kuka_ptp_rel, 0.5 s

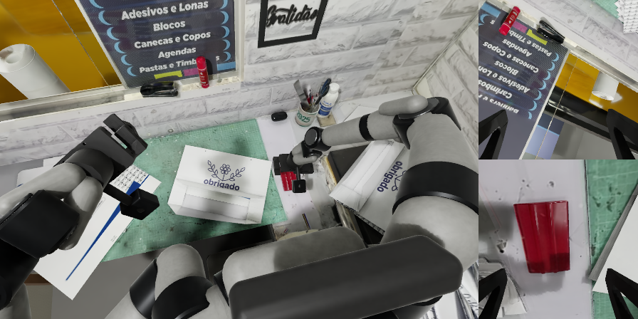R joints -67 35 -110 -79 -44 -17 -28, 337 -189 76, 3 3 -100, 18 98 3, 89. L joints 43 72 126 -141 29 -38 -89, 282 244 569, 77 -3 -64, -29 87 -39, 89. Camera 23 81 953, 42 -10 -90, -24 -97 0

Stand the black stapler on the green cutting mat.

R: PTP_REL {A1 -0.32, A2 -1.13, A3 -1.04, A4 1.79, A5 -0.82, A6 -2.05, A7 0.79}
